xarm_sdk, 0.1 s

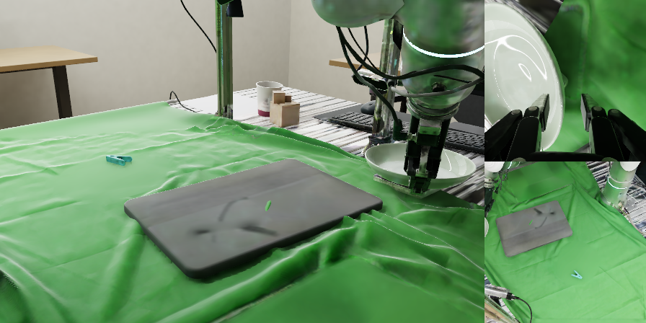R 719 -209 47, 47 27 -84, -73 -42 -54, 31. Camera 17 -576 362, 60 71 -36, 76 -64 0
arm.set_servo_cartesian([718.7, -209.3, 46.5, -147.4, 0.0, -59.8])
arm.set_gripper_position(279)

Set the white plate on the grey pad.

arm.set_servo_cartesian([720.1, -207.6, 47.4, -147.2, 0.0, -59.8])
arm.set_gripper_position(276)
